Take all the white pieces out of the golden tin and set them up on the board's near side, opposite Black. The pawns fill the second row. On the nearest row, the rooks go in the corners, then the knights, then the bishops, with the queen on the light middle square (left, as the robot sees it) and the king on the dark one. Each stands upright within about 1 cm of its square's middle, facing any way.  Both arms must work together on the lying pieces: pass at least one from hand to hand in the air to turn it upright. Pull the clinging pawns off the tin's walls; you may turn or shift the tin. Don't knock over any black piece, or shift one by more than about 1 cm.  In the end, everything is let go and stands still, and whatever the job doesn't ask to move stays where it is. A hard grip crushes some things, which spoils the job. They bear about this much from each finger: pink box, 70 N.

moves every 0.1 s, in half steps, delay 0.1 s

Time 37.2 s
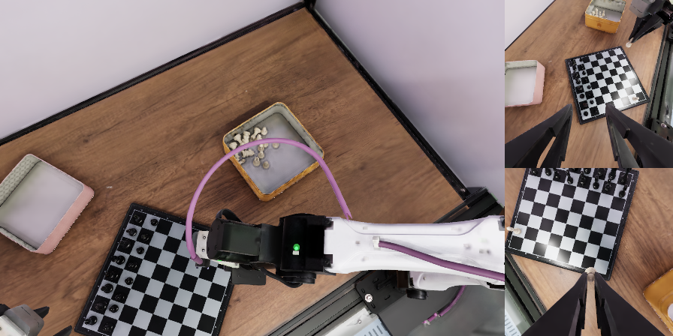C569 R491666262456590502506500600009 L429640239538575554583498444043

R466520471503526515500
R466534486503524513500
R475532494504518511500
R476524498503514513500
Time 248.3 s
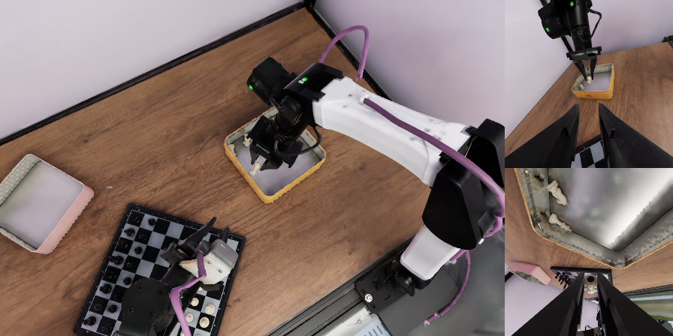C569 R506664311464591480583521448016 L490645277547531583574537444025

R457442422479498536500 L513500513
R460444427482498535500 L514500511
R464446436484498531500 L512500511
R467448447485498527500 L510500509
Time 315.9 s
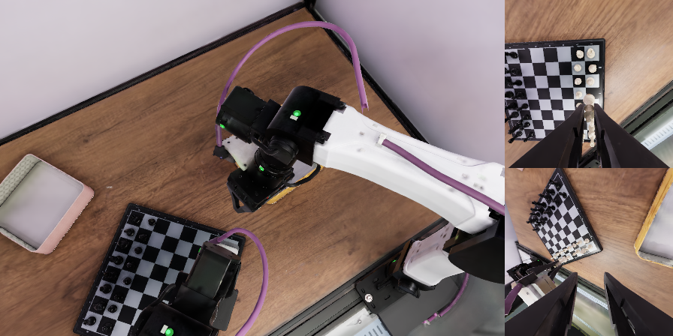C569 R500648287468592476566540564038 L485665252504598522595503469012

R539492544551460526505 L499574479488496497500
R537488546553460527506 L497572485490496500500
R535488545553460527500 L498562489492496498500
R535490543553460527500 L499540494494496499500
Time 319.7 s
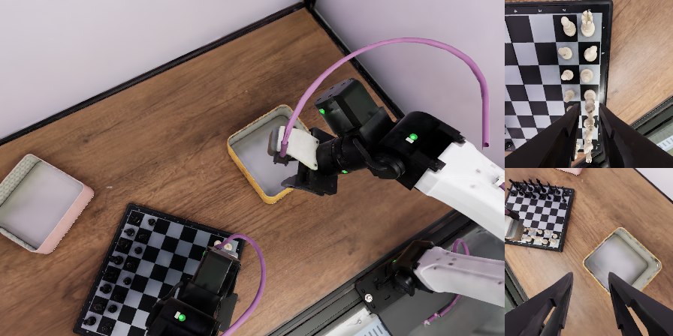C569 R519645301444582510515498599047 L484677247504599513596500471025

L445408497521510489500
L433414495526516487500
L437434489523520489500
L435454481521524490500
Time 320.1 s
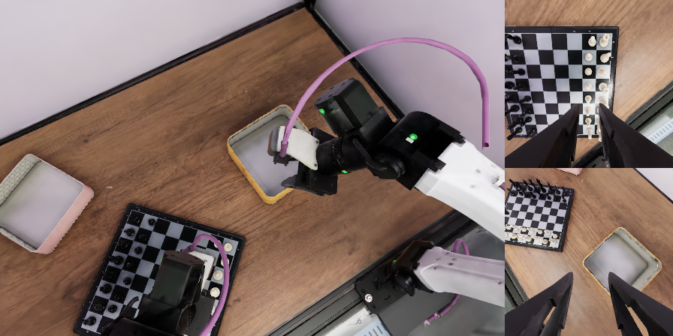C569 R519645301444582510515498599047 L474664248508597524596499472025

L435462479518526492500
L439462482521526490500
L440458484523528491500
L442458484523530489500
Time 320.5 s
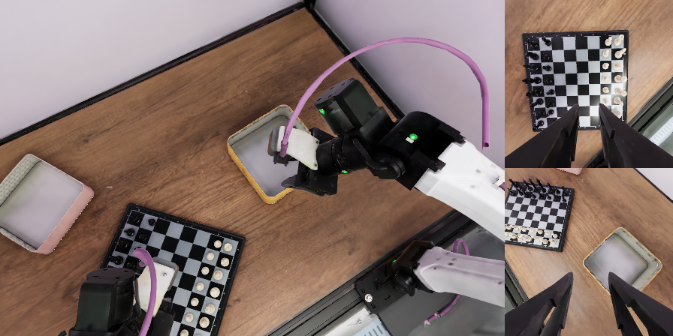C569 R519645301444582510515499599047 L461658246513594532595498468025

L448460484523532489500
L448460484524534487511
L450454486527536488511
L453448489529534488508
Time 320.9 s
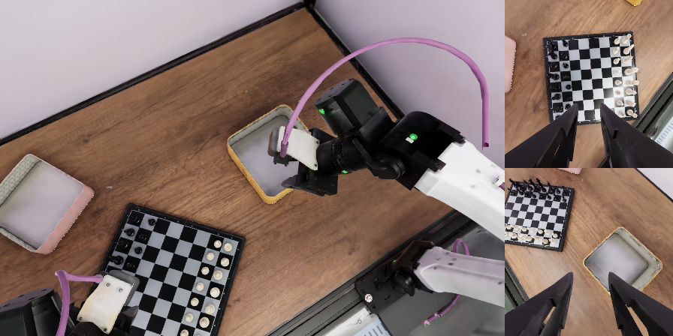C569 R519645301444582510515499599047 L448654243519590538593496463032

L454438495533534489500
L461438501533534489500
L467446502529532490500
L477452501527530492500
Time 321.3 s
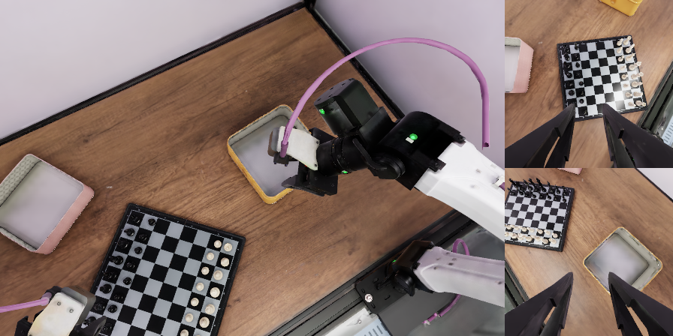C569 R519645301444582510515499599047 L437649241526585546590496457036

L487456501525528491500
L491458502522524493500
L495462505520520494500
L499466506518516494500
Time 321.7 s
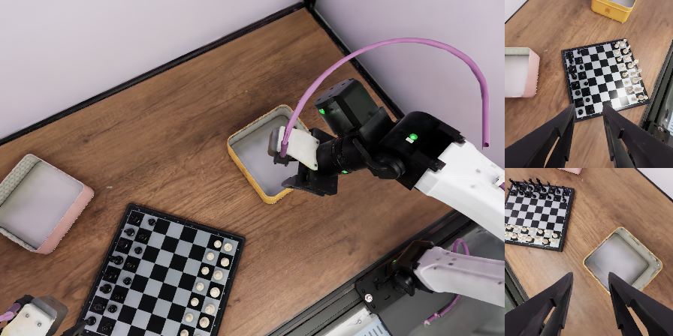C569 R519645301444582510515499599047 L432645240532581549586497449036

L499468506517514496500
L497468505515512495500
L496468507515512495500
L496468507515510495500
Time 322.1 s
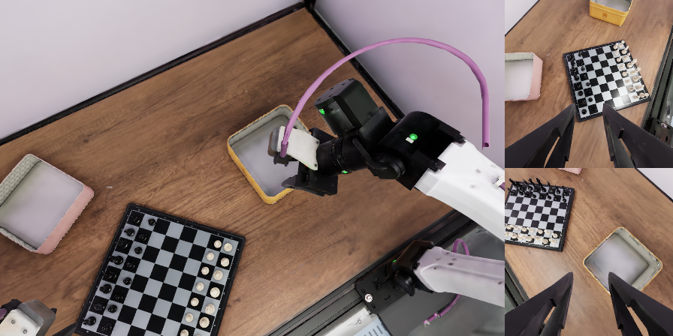C569 R519645301444582510515499599047 L429643239534579551584498446036

L503472507514508495500
L506476508514508495500
L510478509511506496500
L508478510511506496500
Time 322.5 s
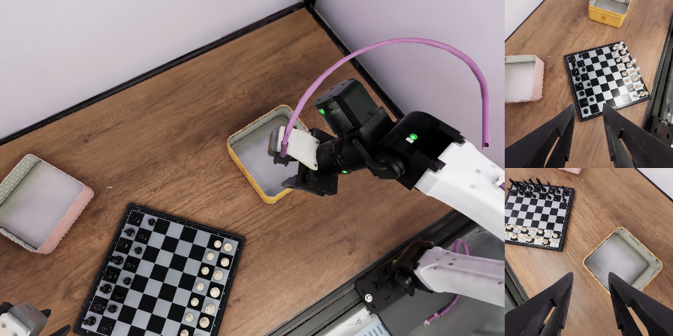C569 R519645301444582510515499599047 L428642239536578551583498444036

L508478510511504496500
L508478510509504496500
L506482508509504498500
L505488505506502499500
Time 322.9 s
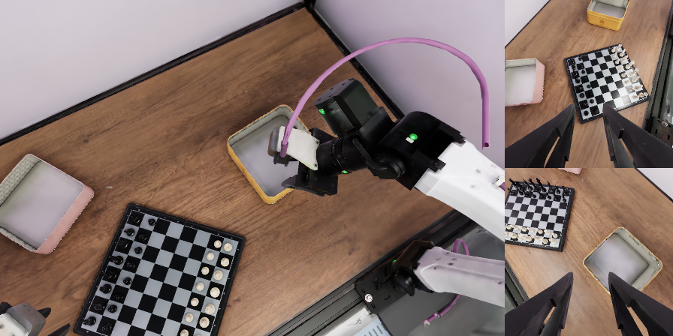C569 R519645301444582510515499599047 L428641240538576553582499443036

L503494503
hold
hold
hold
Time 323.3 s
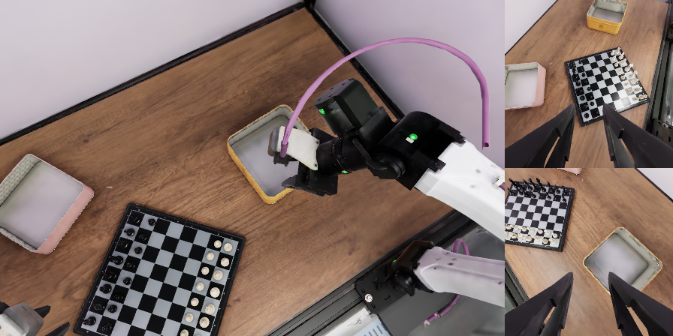C569 R519645301444582510515499599047 L429640240539575554582499442036

hold
hold
hold
hold
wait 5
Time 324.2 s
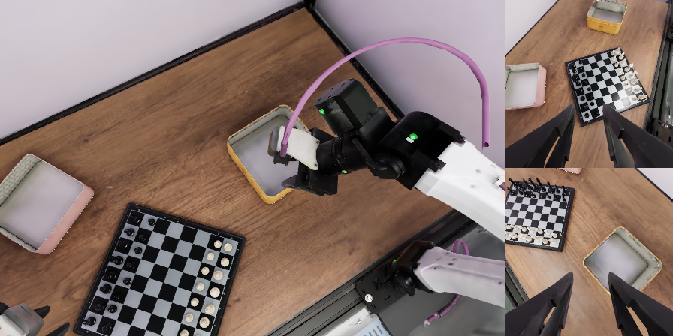C569 R519645301444582510515499599047 L429639240538575554582500442036

hold
hold
hold
hold
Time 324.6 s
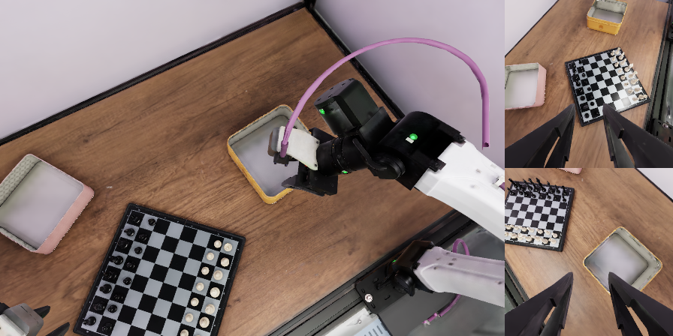C569 R519645301444582510515499599047 L429639240538575554582500442036

done
